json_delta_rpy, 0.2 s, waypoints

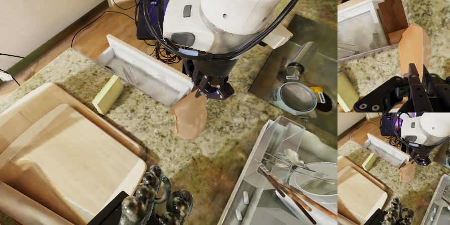R 696 -68 175, -11 -8 -99, 80 58 -13, 10. Camera 940 -134 537, -46 0 -89, 1 100 -1

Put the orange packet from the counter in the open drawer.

{"arm": {"rotation": {"roll": 0.0, "pitch": -0.1, "yaw": 0.0}, "grip": 0.07}}
